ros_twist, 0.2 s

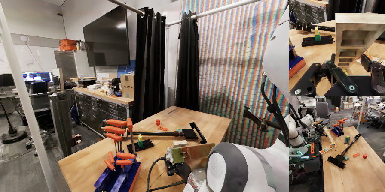R 341 80 109, 78 -55 -29, -58 -82 0, 53. Camera 140 457 474, 68 -69 -24, -71 -70 -2

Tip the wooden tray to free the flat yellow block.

twist: {linear: {x: 0.000, y: 0.000, z: 0.000}, angular: {x: 0.00, y: 0.00, z: 0.00}}
gripper: {position: 0.013}
